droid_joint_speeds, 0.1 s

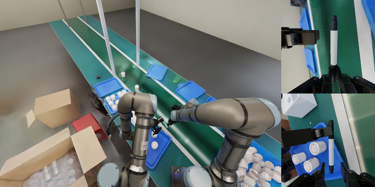R joints -86 -116 -126 -40 120 -23, 418 -197 155, -21 48 -85, 34 -78 -53, 37. L joints -98 -150 -131 59 51 -235, 474 -137 125, 50 -69 -52, -22 48 -85, 14. Camera -45 71 1126, 65 1 -76, 3 -100 1

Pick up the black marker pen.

[0.10, -0.16, -0.08, 0.30, 0.02, 0.11, 0.59, 0.00, 0.00, 0.00, 0.00, 0.00, 0.00, 1.00]
